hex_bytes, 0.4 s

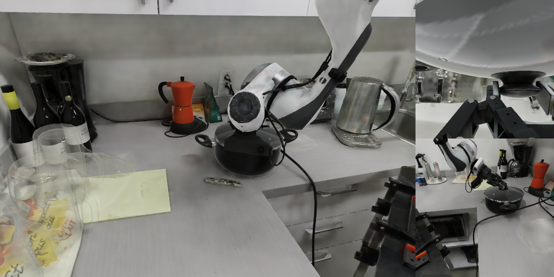R 154 359 794, 21 50 84, -97 0 25, 47. Camera 509, 1 47 88, 100 -2 0

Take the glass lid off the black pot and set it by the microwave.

5C87EC5C87D87EE6D2ED8
